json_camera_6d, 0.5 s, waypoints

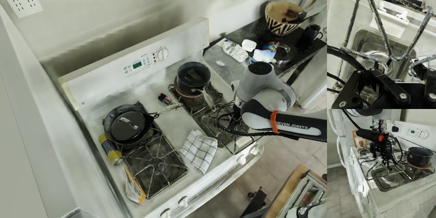R 316 64 958, 5 56 83, -60 68 -42, 71. Camera 950, 0 -54 -84
{"arm": {"position": [0.316, 0.064, 0.958], "rotation": [0.796, 0.476, -0.374, -0.603, 0.678, -0.421], "gripper": 0.071}}

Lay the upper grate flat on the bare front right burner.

{"arm": {"position": [0.302, 0.041, 1.025], "rotation": [0.814, 0.464, -0.348, -0.578, 0.704, -0.412], "gripper": 0.031}}
